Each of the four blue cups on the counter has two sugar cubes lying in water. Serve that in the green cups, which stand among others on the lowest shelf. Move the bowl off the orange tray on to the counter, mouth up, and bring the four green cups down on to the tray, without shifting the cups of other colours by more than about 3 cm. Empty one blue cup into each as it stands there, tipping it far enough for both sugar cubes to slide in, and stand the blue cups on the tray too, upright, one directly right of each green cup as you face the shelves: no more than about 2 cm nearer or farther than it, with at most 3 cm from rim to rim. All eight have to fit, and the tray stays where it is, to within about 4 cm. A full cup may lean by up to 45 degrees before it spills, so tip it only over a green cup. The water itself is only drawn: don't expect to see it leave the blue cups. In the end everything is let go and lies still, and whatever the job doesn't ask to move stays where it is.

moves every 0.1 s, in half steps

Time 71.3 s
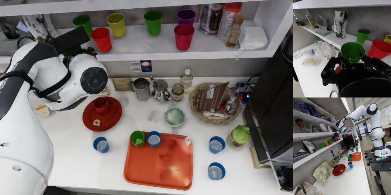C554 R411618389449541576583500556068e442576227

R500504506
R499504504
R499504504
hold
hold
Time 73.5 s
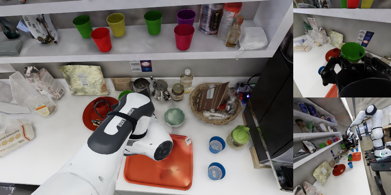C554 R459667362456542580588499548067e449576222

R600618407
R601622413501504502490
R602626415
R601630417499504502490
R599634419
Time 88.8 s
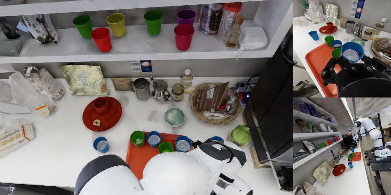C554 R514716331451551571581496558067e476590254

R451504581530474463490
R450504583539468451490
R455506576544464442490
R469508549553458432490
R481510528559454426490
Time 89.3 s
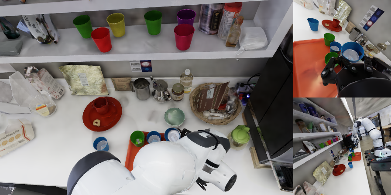C554 R504716343449548571557457570067e474591257

R492514514563454421490
R493516508565454419490
R490520507568452418490
R484524506570452418490
R482520505570452418490
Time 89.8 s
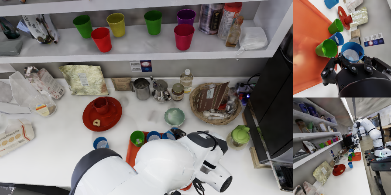C554 R502720344450547573501416554067e475593259

R482516503571452421490
R481506501572454419490
R482498497572454419490
R481490492572456417490
R481482488572456417490
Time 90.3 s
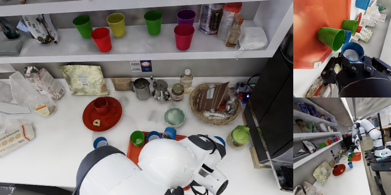C554 R498723342448543574445417509067e476595261

R481480486569462422490
R483478487565466429490
R487476488554474443490
R490474491547480453490
R495474494534490470490
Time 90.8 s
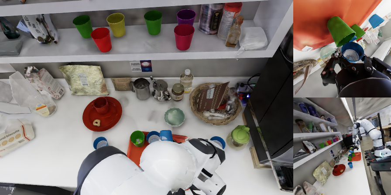C554 R495723340447540575421444474067e476595261

R499474498524498482490
R500474500517502491490
R499474502514504496490
R499474502511504497490
R501474502511504497490
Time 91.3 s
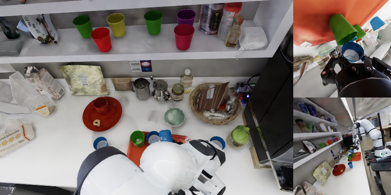C554 R495722340447538576419452468067e476594260

R500478500509504498490
R501484498506502500490
R501492498
hold
hold
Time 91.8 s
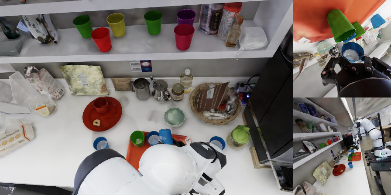C554 R495719340448535578418453467067e476593259

R502504501
R502504501
R502504501
R502506501
R499506502
R499506502
R499506502
R499506502
R503508505488506513490
R505508510478512525490
R511510518461524549490
R520512525445534567490
R527516529432544584490
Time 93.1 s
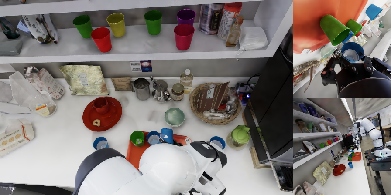C554 R496719341449536578431429487067e476593259

R531520528422550594490
R533518522419554599490
R532512518416556600490
R530500511416556600490
R527488508414558602490
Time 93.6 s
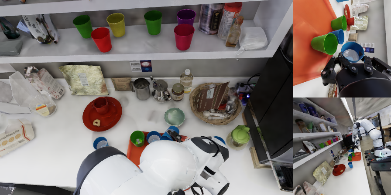C554 R501720344451540577491409541067e476594260

R531486494414558602490
R534484483412560601490
R548486464412558599490
R542490464430544573490
R553492453430544575490
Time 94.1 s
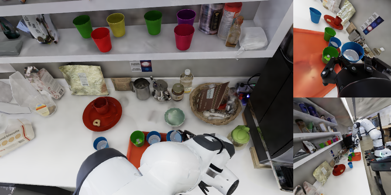C554 R508719341450546573554450568067e476593259

R556508450432544574490
R560520445431544578490
R546554457450532558490
R531586474466518538490
R514614487479508521490
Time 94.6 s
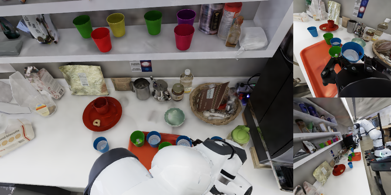C554 R516724333449550570578494562067e481597260

R504626499486502513490
R504612509491500510490
R504592514496500505490
R509566513
R511546512
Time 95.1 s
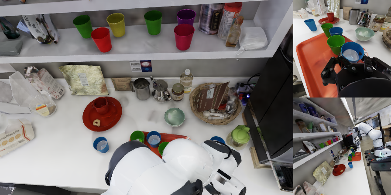C554 R515742332447553566578500562067e487607268

R511526512
R509512511
R507506510
R506506508
R504506507
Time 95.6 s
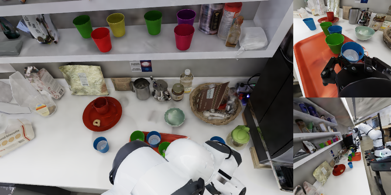C554 R516744332447552567578500562067e488610269

R505506506
R503506503
R502506501
R502506501
R500506500
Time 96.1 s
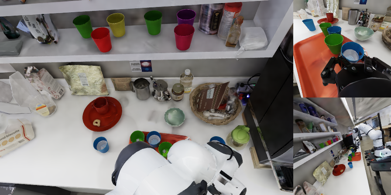C554 R516744333447551568579500562067e489610269

R500506500
R500506500
R500506500
R500506500
R500506500
R500506500
R500506500498500499514
R500506500498500499514
R500506500498500499514
R500502500500500500509
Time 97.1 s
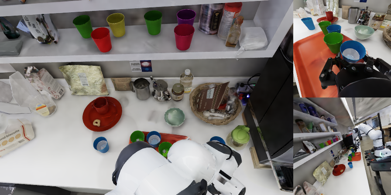C554 R517746333447552567579500562081e489611269

R498492499
R500486500
R500486500
R498486499
R499486498
R497486497
R497488497
R508474481
R518464466
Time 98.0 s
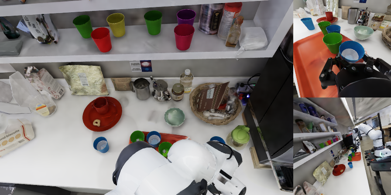C554 R518745333447551568579500561081e489610269

R535438444
R545416426499500502500
R526382455503508505500
R502356492506514508500
R466344536508518509500
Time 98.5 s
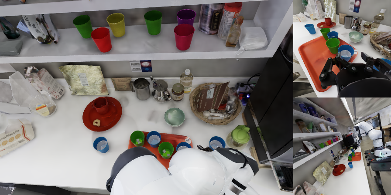C554 R526731327450549572581497558081e488603262

R441340566510522509500
R432344584510526507500
R428352587508528507500
R431356586507528506500
R436356583506530508500
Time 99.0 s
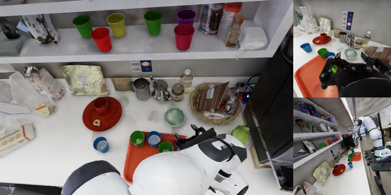C554 R516702344459539582588495547081e473587250

R441356581506530508500
R443356579508530507500
R443358579508530507500
R445358580508530507500
R445360582508530509505
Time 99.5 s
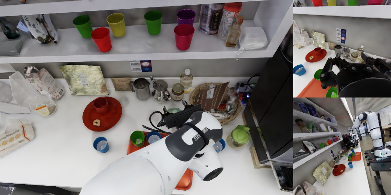C554 R506673362473530591595495530081e460579237

R447360582508528509505
R450360585508528509500
R455358591508528507500
R457358596510528507500
R456360600510528507500
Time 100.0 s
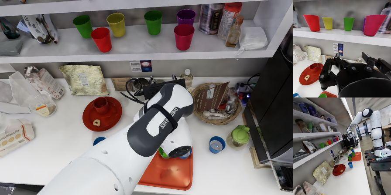C554 R495643379489520597599497511086e451576229

R462372595508526507500
R467386590507524504500
R479414573506520502500
R488440563502516501500
R500476548498512499500
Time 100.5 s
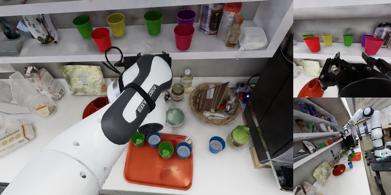C554 R487622390501513599600500499086e449576230

R506498537496508499500
R509512528496504499500
R508514523
R506512521
R507508519
